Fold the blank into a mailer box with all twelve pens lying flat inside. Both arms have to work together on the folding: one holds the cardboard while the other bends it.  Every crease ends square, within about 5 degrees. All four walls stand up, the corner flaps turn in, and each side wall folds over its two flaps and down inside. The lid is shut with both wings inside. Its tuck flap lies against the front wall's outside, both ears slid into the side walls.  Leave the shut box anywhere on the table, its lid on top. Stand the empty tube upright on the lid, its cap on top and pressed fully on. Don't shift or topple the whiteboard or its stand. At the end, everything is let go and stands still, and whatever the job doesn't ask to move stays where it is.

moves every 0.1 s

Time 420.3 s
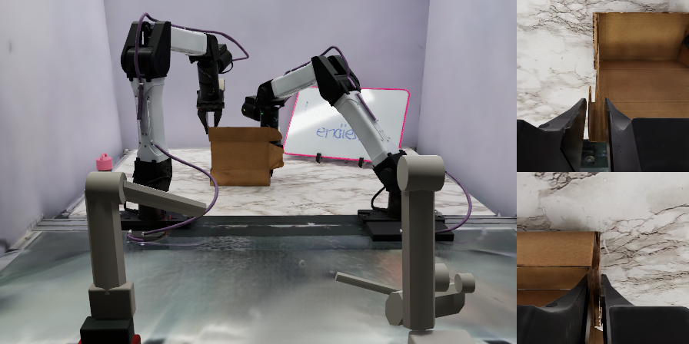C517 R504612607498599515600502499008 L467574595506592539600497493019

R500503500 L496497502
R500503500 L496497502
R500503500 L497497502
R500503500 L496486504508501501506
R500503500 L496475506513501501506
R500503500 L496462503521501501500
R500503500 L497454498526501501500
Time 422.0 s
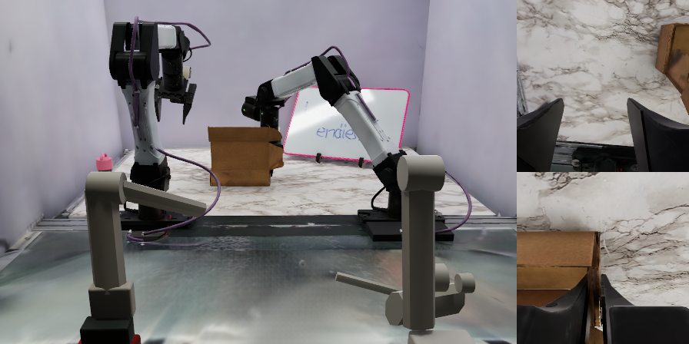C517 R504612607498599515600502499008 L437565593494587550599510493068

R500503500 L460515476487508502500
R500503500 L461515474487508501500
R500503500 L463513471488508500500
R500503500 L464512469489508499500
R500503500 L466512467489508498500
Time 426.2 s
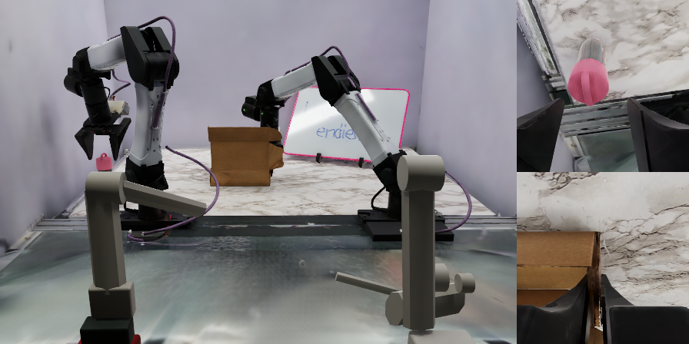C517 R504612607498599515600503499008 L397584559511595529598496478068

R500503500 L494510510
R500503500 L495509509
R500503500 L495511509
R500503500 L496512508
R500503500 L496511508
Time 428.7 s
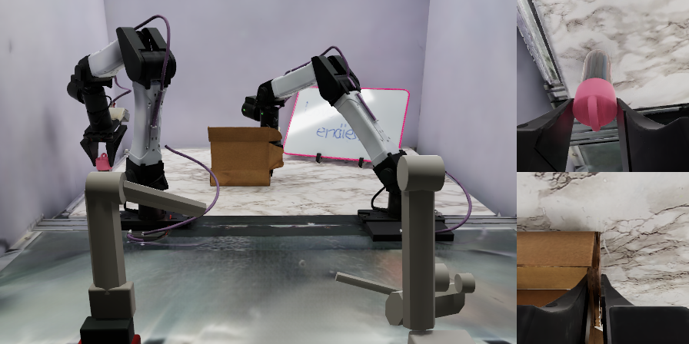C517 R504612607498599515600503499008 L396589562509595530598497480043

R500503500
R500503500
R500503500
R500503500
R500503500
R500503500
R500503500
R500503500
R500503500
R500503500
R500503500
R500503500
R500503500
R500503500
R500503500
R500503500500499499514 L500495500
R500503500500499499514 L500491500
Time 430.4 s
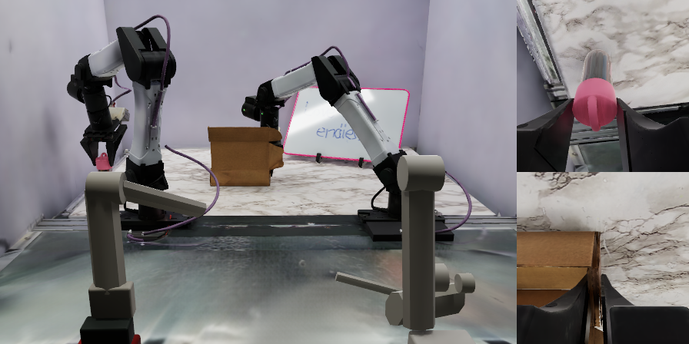C517 R504612607498599515600503499013 L396589562509595530598497480043

R500492500500499499513 L500483500
R502476499 L501479499
R501456500 L506484513504499499490
R501443501 L510492527509498499490
R501438501 L514499536512497498490
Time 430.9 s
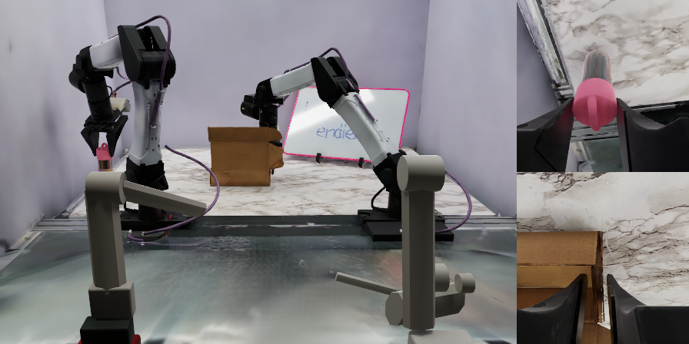C517 R503609608498599515600502499020 L397583566508594533598499478043

R502445501502499506540 L515499544516496497490
R504454502501499510540 L516499548518494496490
R503459502501499514535 L517500546518494495490
R502453507504498518508 L522498547519495494490
R497447512507497522505 L524495547520496493490
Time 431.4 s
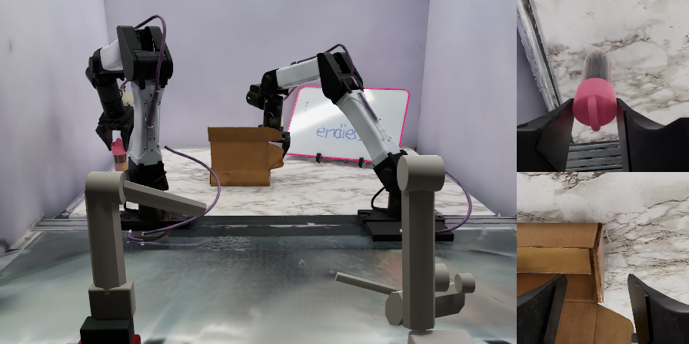C517 R505602610490599513599511496065 L403583580510588547598499481043

R493446512509495523500 L524493545520496492490
R492445513510493524500 L527489545520497491490
R492446512511492524500 L529486544521498490490
R493447511511492523500 L530485542520499490490
R494445511513492523500 L533483540520500489490
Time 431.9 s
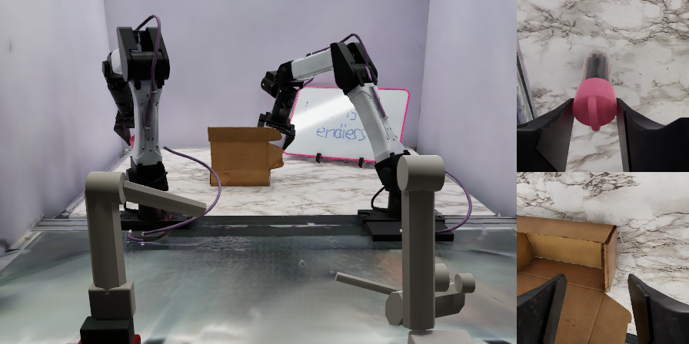C517 R506593613469593519595532498065 L413581593516578560598494481043

R494442510514491523500 L535481538520500488490
R495442509515491522500 L535480535519501488490
R496439509516491522500 L538478533519502487490
R498438508517490522500 L540476531519503486490
R498440507517490521500 L539476529518503486490
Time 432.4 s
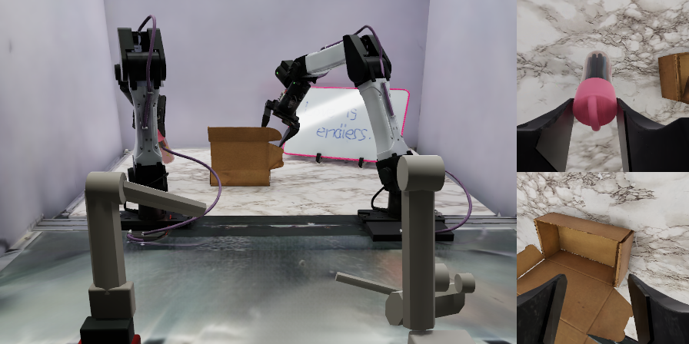C517 R507584616451583525587550505065 L425577603527566570596484478043

R500439505519489521500 L542474526518504485490
R501438504520489521500 L543471524518505484490
R501439502520489520500 L542471521517506485490
R502436501521489520500 L545469517517507484490
R503435499523488520500 L546468515516508483490
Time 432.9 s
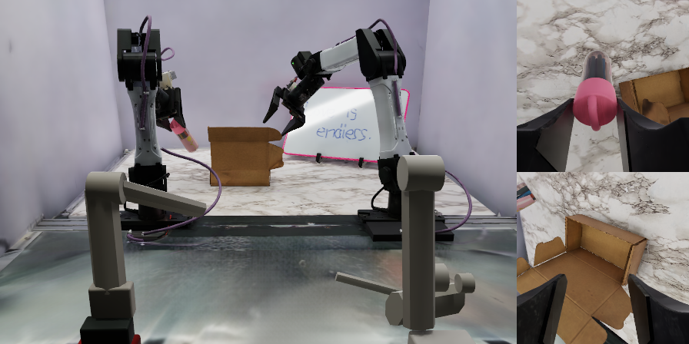C517 R511574616435569532576564516065 L439572609541552575591472470043

R503438497522488518500 L545469512515508484490
R505438495524488518500 L546467508515509483490
R505437494525487517500 L546466505514509483490
R507441491524487516500 L544467502513509483490
R508439490526487515500 L545465499513510483490
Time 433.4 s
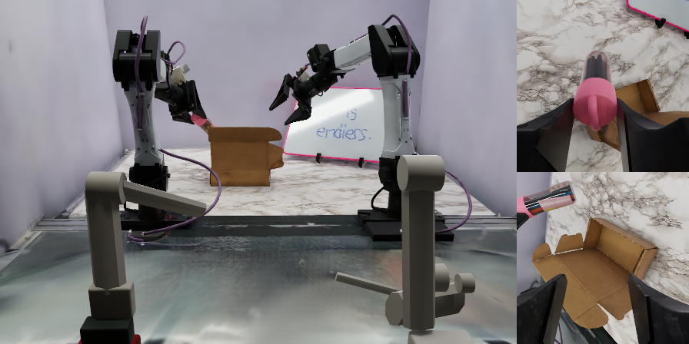C517 R515563615423553536563571531065 L454566611556538574582460459043

R509440488527487515500 L546464496513511482490
R509443486526487514500 L544465494512511483490
R510443483527487513500 L544464490512512483490
R510443482528487513500 L543463487511513483490
R510447480528487511500 L541465485511512483490
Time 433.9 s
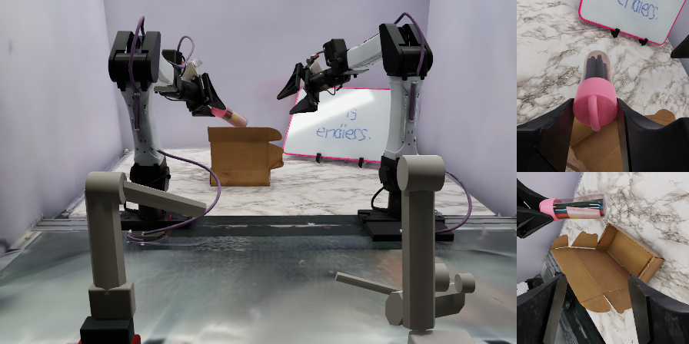C517 R521554610415536538551571548065 L469559608570523568568449447043

R511448478529487511500 L541464481510513483490
R512449476530487510500 L540464477509514483490
R512453475529488509500 L536464477509514484490
R513454473530487508500 L535464473508515484490
R513455471531487507500 L535465470508515484490
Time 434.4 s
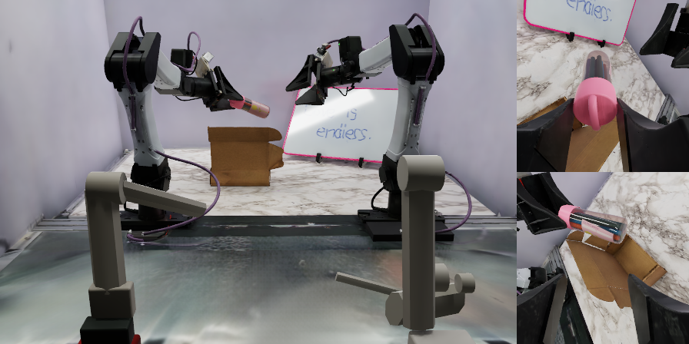C517 R526546603409520536540564566065 L482552602582510556550441437043

R512459472529488506500 L532468469507514485490
R512462469530488505500 L531468466506515484490
R512464467531488505500 L529467464506516484490
R512468468529488504500 L526469465506515485490
R513470467530488503500 L525469461506516486490
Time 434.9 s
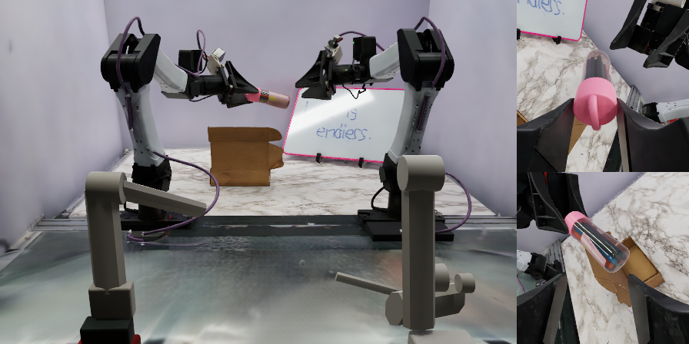C517 R531541594405507530530550582065 L494546592591497541529434431043

R513472465531488502500 L523469458505517486490
R512476466529489501500 L519471460505515487490
R512479464530489500500 L516473461504514488490
R511480466530490500500 L512476464504513489490
R510484467528491499500 L509479467504511490490
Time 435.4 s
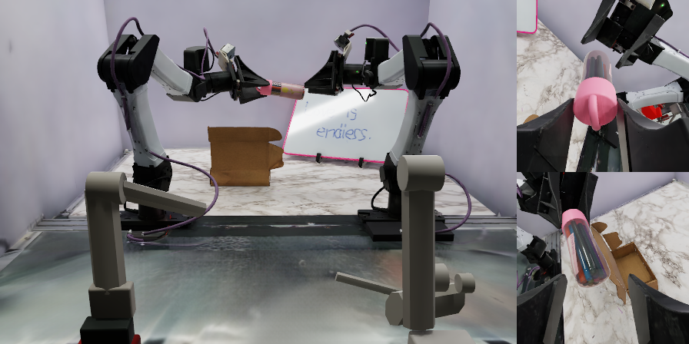C517 R536539583402499522521530593065 L501540581596487524509431428043

R507485474523493499500 L505483475504508492490
R505486478521493499500 L501487483504505493490
R505488480519494498500 L498489489505502495490
R506492482517495498500 L497491492505501495490
R506491482516496498500 L497493493504500496490
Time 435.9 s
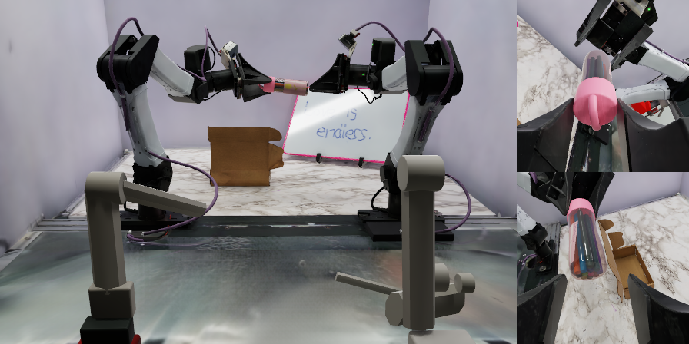C517 R538539577401498516515515598065 L503538577597483518502431428043

R505491483516496499500 L497494493504500496490
R504492484515496499500 L497494494504500497490
R504492484515496499500 L498492496504500497490
R504491486513497499500 L499493498503500498490
R503489488511498499500 L500497499
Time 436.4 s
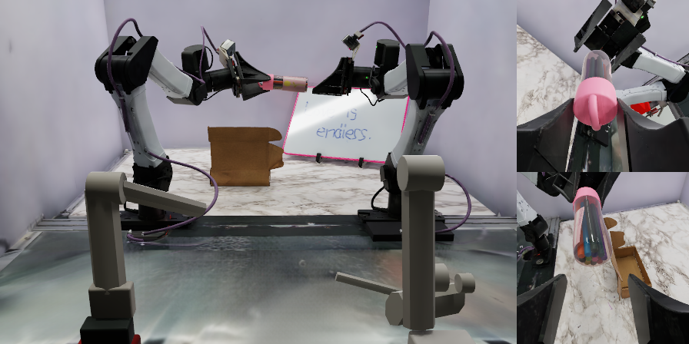C517 R540540573401497513512507599065 L502537575596479517499434425043

R502489491509498499500
R501490493508498499500 L500502501
R501491495507499499500 L500502501
R501491496507499499500 L500502501
R501491496506500499500 L500502501
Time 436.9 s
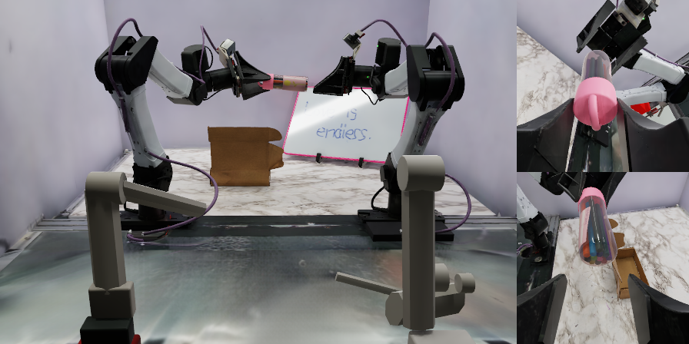C517 R540539571401497511511502599065 L502536575596479517499434425043

R501493497504500499500 L500502501
R501494499 L500502501
R500495501 L500502501
R500497502 L500502501
L500502501
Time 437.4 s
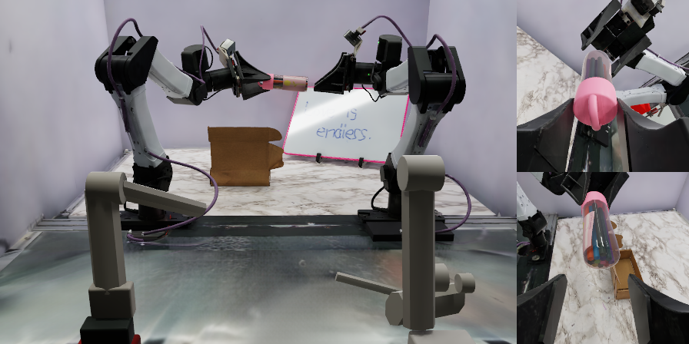C517 R540538570401497511511498599065 L502536575596479517499434425043

L500502501
hold
hold
hold
hold
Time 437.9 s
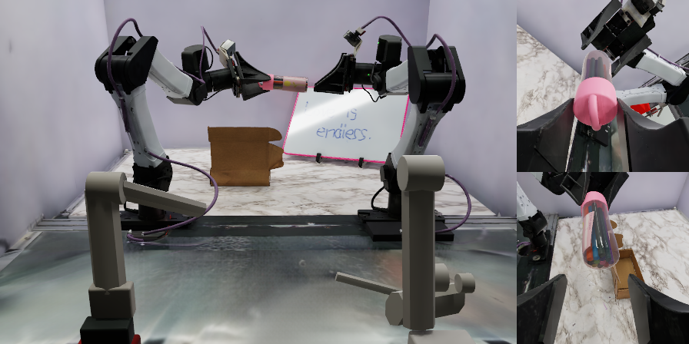C517 R540538571401497511511499599065 L502537575596480517499433425043

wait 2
R488498500500497501500
R478497501500495501500
R478497501501495501500
R477497502501496501500
R481497503502498501500
R481497503501498501500
